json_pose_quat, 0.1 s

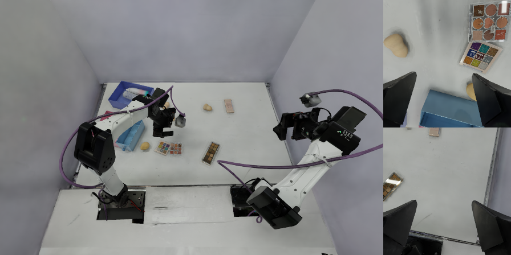R 209 -391 299, 81 15 -57, 18 -98 1, 86. L 325 116 110, 9 -36 -93, -99 9 -13, 86. Camera -125 2 855, 52 -3 -86, -3 -100 2
{"right": {"position": [0.209, -0.391, 0.299], "rotation": [0.039, -0.883, -0.084, -0.460], "gripper": 0.086}, "left": {"position": [0.325, 0.116, 0.110], "rotation": [0.087, 0.654, -0.732, 0.167], "gripper": 0.086}}

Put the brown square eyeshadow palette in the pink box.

{"right": {"position": [0.209, -0.390, 0.298], "gripper": 0.087}, "left": {"position": [0.287, 0.090, 0.114], "rotation": [0.104, 0.678, -0.712, 0.149], "gripper": 0.087}}
